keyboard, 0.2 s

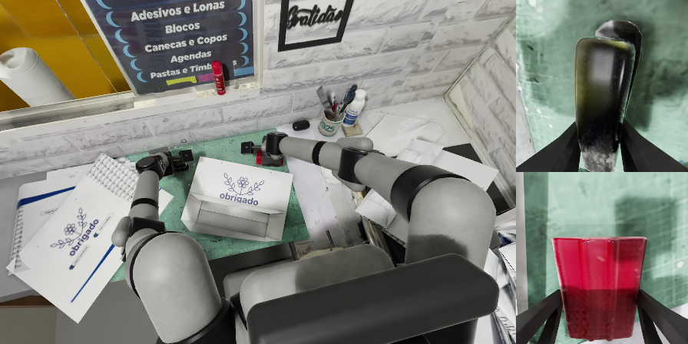R 45 927 509, -5 98 20, 4 -20 98, 62. L -340 922 464, -7 95 29, 25 30 -92, 30. Camera 953, 0 90 43, 100 0 0

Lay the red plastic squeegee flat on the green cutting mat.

R> x3 L> f1 s1 x2
